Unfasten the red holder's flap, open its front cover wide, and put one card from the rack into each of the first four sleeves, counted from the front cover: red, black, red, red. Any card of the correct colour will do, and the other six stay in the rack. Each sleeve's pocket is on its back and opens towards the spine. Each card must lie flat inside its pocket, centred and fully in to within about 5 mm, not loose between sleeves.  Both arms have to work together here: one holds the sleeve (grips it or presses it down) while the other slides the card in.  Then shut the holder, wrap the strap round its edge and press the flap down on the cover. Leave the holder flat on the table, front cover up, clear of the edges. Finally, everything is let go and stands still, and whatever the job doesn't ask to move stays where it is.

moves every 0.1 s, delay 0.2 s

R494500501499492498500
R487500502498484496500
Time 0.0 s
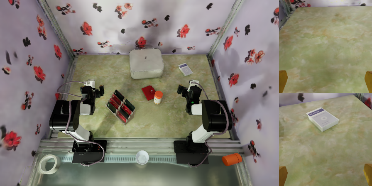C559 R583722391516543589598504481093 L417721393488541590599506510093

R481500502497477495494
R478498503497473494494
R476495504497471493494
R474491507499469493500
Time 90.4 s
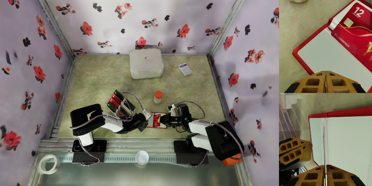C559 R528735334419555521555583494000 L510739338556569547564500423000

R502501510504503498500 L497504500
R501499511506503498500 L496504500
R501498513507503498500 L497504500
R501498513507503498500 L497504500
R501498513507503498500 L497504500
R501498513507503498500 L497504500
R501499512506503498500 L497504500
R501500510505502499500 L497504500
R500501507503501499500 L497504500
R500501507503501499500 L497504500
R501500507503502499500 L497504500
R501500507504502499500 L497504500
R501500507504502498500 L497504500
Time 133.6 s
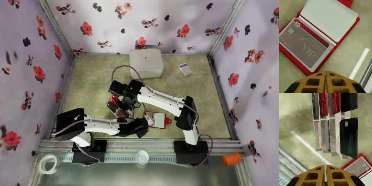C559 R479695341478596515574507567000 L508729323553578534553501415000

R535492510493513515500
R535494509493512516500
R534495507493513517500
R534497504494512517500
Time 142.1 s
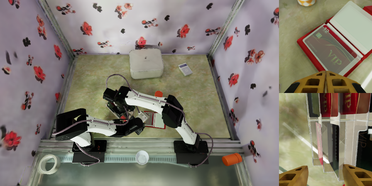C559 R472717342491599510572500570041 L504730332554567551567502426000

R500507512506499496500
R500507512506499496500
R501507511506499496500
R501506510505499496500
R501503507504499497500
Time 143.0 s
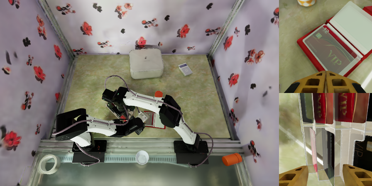C559 R471719345494599515571494571041 L504730332554567551567502426000

R502501498
R502501498
R501501498
hold
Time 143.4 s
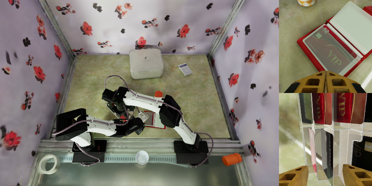C559 R472719345495599515570493571041 L504730332554567551567502426000

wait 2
R500505499499500499500
R501509499498500498500
R501509499
R501509499
R500507499499500499500
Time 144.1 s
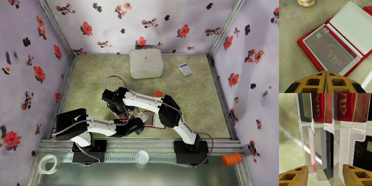C559 R472721345497599514570492571041 L504730332554567551567502426000

R500507499
R500509499499500498480
R501509499499501498480
R501509500499501498479
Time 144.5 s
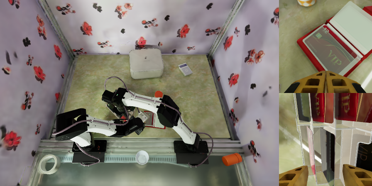C559 R472723345498599514570492571036 L504730332554567551567502426000

R500507500499501499488
R500504500499500500484
R500502500499500500490
hold
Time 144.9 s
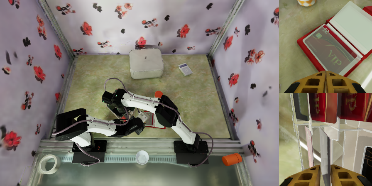C559 R472725344501599512570491571001 L504730332554567551567502426000

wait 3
R499490499501500503500
R497478498502500506500
R498461497503500509500
R500443497505500513500
R497430492506498517500
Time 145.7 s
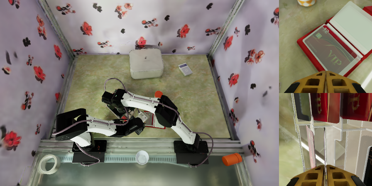C559 R472725344500599512570491571000 L504730332554567551567502426000

R495425486507497518500
R510441482503501516500
R525458481498506514500
R536469484495510513500
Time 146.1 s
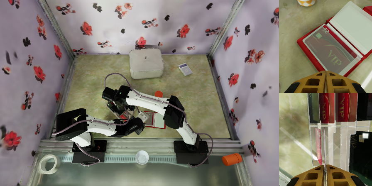C559 R471709342487598518569496572000 L504730332554567551567502426000

R534469487494513516500
R531467490494515519500
R537469488493515517500 L497502501
R545475484491514514500 L494504502
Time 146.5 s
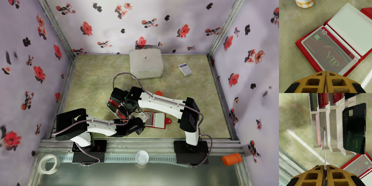C559 R481700337476596518575506566000 L506729332556567550566501425000

R553482482489514511500 L493505503
R553487485489514510500 L493504503500498502500
R554493487489514509500 L492505503500498502500
R559499489490514507500 L493505502500498502500
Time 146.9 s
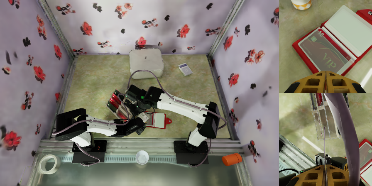C559 R490693334463592515579523557000 L506729331557566549565500424000

R560503494492515506500 L494504501
R564509498492517503500 L495503500
R570516500492518500500 L495503500
R575522502492520497500 L496503500
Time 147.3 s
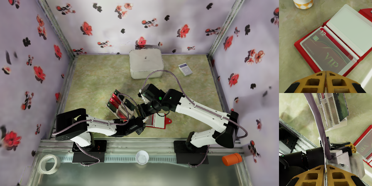C559 R501687328444583508575546547000 L505730332556567550566501425000

R575529502491521496500
R560524496491515502500 L508492501501500496500
R544512496494511510500 L508492500501501497500
R537509495495508514500 L508493500500501497500
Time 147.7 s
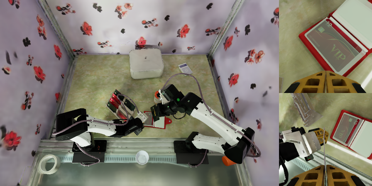C559 R523694330450586512585546526000 L502732332552569550567503426000

R533512494495506515500 L508493500500501497500
R530514493495505516500 L508493500500501497500
R527516494496504516500 L508493500500501497500
R525517494498503517500 L506494500
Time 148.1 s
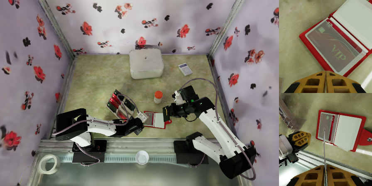C559 R540701332446583515584554503000 L502732332552569551568503426000

R523517495499502517500 L504497499
R519522495500500516500 L502499498
R515526496501499515500 L501500498
R511527496502498513500
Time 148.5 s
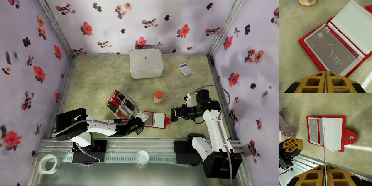C559 R552708333439577518576563489000 L504731332553567551568502426000

R499521500506497509500
R488517504510496506500
R482514509513497504500
R482512512512499504500
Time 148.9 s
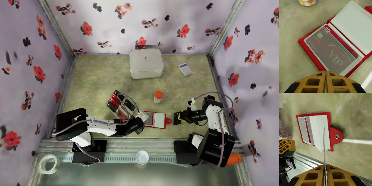C559 R556717331433573514571568484000 L504731332553567551568502426000

R487506513510502504500
R489504514509503504500
R490503512508503504500
R489503509507502505500
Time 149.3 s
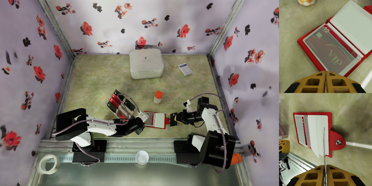C559 R552723332433573516572568490000 L504731332554568550567502426000

R490502508507502505500
R491500505505502505500
R491499501503502505500
R491498498501502505500
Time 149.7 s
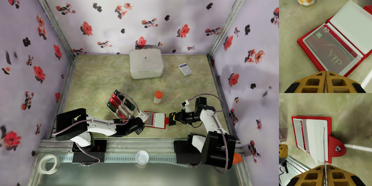C559 R551725333433573517572569491000 L504731332554568550567502426000

R492498497501501505500
R493497499502501505500
R494497500503501505500
R494497500503501505500
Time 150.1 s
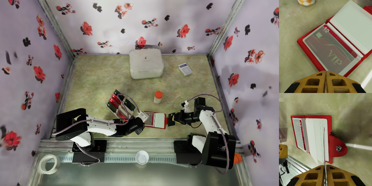C559 R550726333433573516572569489000 L504731332554568550567502426000

R494497500503501505500
R494497500504501505500
R495496501504500504500
R497496502503500503500
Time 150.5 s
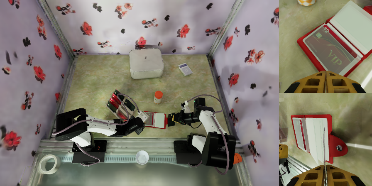C559 R549726332432571517571570488000 L504730332554568550567501426000

R498497502
hold
hold
hold
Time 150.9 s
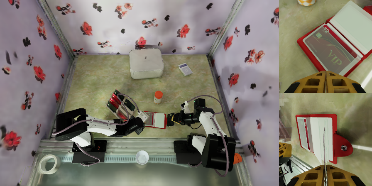C559 R548725332430569518568572490000 L504730332554568550567501426000

hold
R497503503500501499500
R495506506501502499500
R493508506
R494508507501503498500
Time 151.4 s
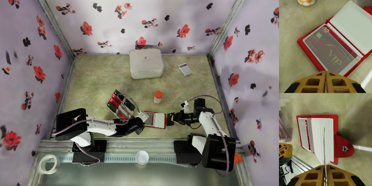C559 R547725332430569518568572490000 L504730332554568550567501426000

R495507507501503498500
R498506507501503498500
R499507506501502497500
R499507505501501497500
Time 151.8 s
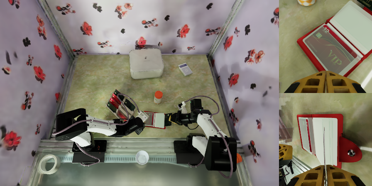C559 R544727333429568518567573490000 L504730332554568550567501426000

R497508503500500497500
R500508503500501497500
R502507503500501497500
R504506503500502496500
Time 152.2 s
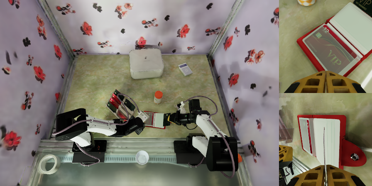C559 R542728333428567518567574491000 L504730332554568550567501426000

R504505503500502496500
R504506502500501496500
R504505502500501496500
R503504502500501497500
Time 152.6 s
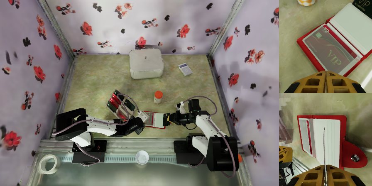C559 R542728333428567518567574490000 L504730332554568550567501426000

R502503501
R501502501
hold
hold
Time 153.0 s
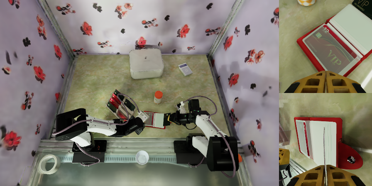C559 R543729334431569519569572490000 L504730332554568550567501426000

hold
hold
R505497498 L508500503499507503500
R510494497 L517500505498513505500
R511493497 L525499507497519508500
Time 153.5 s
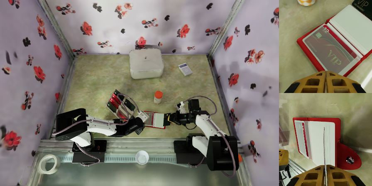C559 R543729334431570519569572490000 L504731332554568550567501426000

R508492497 L530502507496522511500
R503491498500497502500 L528511504495525514500
R500490499500497502500 L524518501494527516500
R499490500500498503500 L519523499494526516500
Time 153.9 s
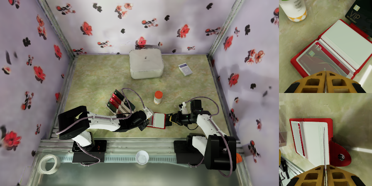C559 R547730333432571520570570488000 L514726336559570540555501417000

R499490501501498503500 L515524497494524515500
R499490501501498503500 L511524495495521513500
R499492501 L505521494496516510500
R498495499 L503520495496514509500
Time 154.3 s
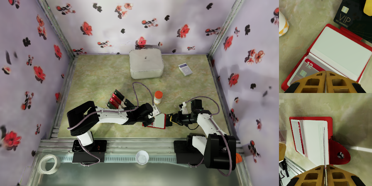C559 R547729333431570519570571490000 L521729338558577526538502407000

R499498498 L503520497496512508500
L505519499496512508500
L505519499496511508500
L504519498496511508500
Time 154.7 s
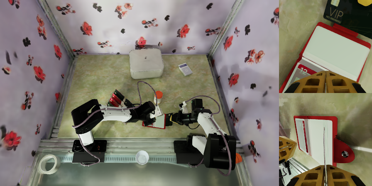C559 R546728333430569518569572491000 L523731338557580519529502404000

L503519498496511507500
L501518498496509507500
L498516498497507506500
L498514497497505505500
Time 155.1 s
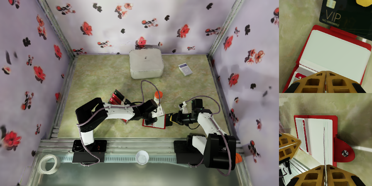C559 R546728333430569518569572490000 L525732338556581515523502403000

L498514497497504505500
L498514498497503504500
L498513498497503504500
L498512498497503504500
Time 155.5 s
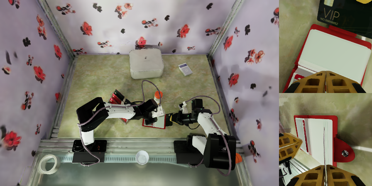C559 R546728333430569518569572490000 L525733338556582513520502402000

L498507499498502503500
L500502499
hold
hold
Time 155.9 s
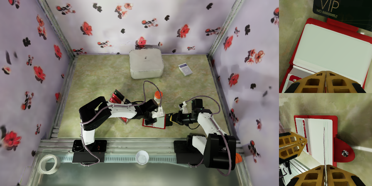C559 R546728333430569518569572490000 L524736337553584510518500402000

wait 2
L500503500
L500506500500500501500
L500508500
L500509501499500501500
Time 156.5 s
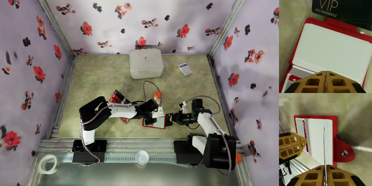C559 R546728333430569518569572490000 L524736337552585509517500402000

L501509501499500501500
L502508501
L501506501
L500506500
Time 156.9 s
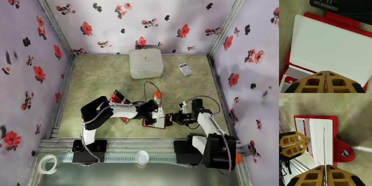C559 R546728333430569518569572490000 L524739337551586508517499402000

L500506500
L500505500
L500505500
L500506500
L500505500
L500505500
L500505500
L500505500
L500505500
L500505500
L500505500
R500495500 L500505500
R500490500 L500505500
R496492501 L500505500
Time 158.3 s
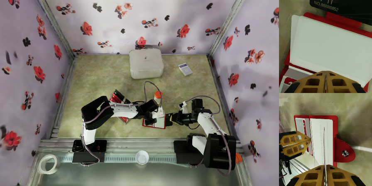C559 R546727333430569518569572491000 L524739337551586508517498402000

R492499497 L500505500
R490505494495500500500 L500505500
R490507495496500500500 L500505500
R492509497497501499500 L500505500
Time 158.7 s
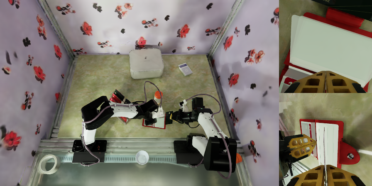C559 R545724334430568519568573492000 L524739337551586508517498402000

R492511497 L500505500
R492512496 L500505500
R494512496 L500505500
R497510497 L500505500
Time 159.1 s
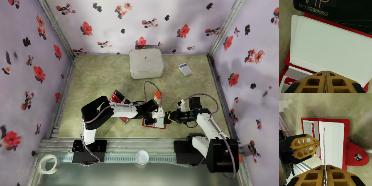C559 R543725335430569519568573491000 L524739337551586508517498402000

R497510497 L500505500
R497510497 L500505500
R497510497 L500505500
R497510497 L500505500
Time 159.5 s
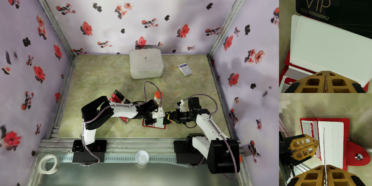C559 R542725335431569519569572488000 L524739337551586508517498402000

R497509497 L500505500
R497509497 L500505500
R497510497 L500505500
R497509497 L500505500
R497509497 L500505500
R497509497 L500505500
R497509497 L500505500
R497509497 L500505500
R499513497499499498500 L500505500
R502517496497500496500 L500505500
R501518495497500496500 L500505500
R501518495497500496500 L500505500
R497517493497498496500 L500505500
R493516492497497497500 L500505500
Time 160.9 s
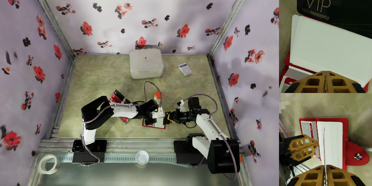C559 R542725335431570519569571487000 L524739337551586507517498402000

R493515491497496498500 L500505500
R495509492497498499500 L500505500
R497502494497498501500 L500505500
R497502494497498501500 L500505500
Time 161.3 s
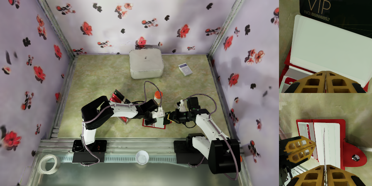C559 R543726335434572519571569486000 L524739337551586507517498402000

R496503493496498501500 L500505500
R496503493496498501500 L500505500
R496503493496498501500 L500505500
R497503493497498501500 L500505500
R497503493497498501500 L500505500
R497503493497498501500 L500505500
R497503494497498501500 L500505500
R497502495498498501500 L500505500
R497502495 L500505500
R497502495 L500505500
R497502496 L500505500
R497502495 L500505500
R497502495498498502500 L500505500
R497502495498498502500 L500505500
R497502495498498502500 L500505500
R497502495 L500505500
R497502495 L500505500
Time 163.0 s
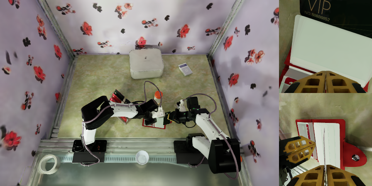C559 R543726335434573518571569486000 L524739337551586507517498402000

R497502495 L500505500
R500501495500498502500 L500505500
R503499495501498502500 L500505500
R505498496503498503500 L500505500
R507498496503498503500 L500505500
R507502497503498502500 L500505500
R506505497502498502500 L500505500
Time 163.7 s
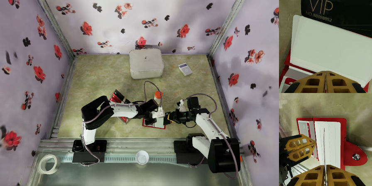C559 R543726335432572518571570487000 L524739337551586507517498402000

R504505497 L500505500
R503505496 L500505500
R502504496 L500505499
R503504496 L500505499
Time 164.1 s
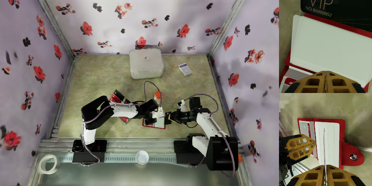C559 R544726335431570518569571489000 L524739337551585507517498402000

R503505496 L500505500
R503505496 L499505500
R502504497 L499505500
R501502498 L499505500
